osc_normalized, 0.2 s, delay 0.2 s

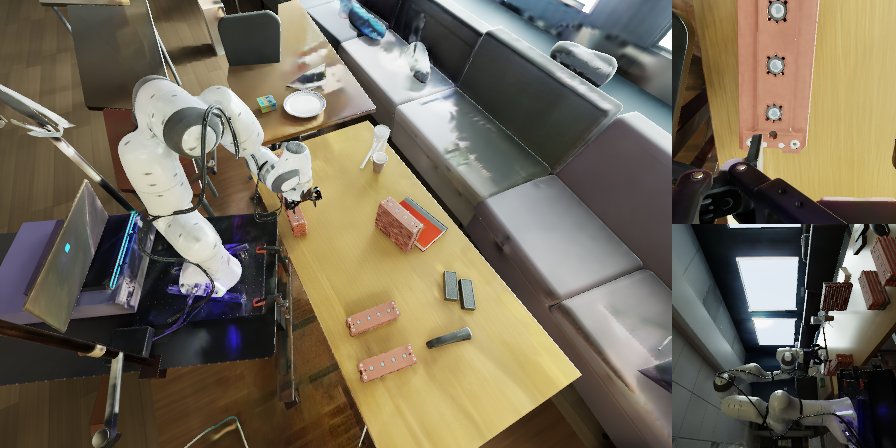R 324 248 154, -1 0 -100, 95 30 0, 89. Camera 379 -481 1173, 6 53 -84, 100 -10 1

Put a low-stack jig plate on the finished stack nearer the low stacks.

[-0.055, 0.060, -0.009, 0.000, 0.000, 0.000, -1.00]
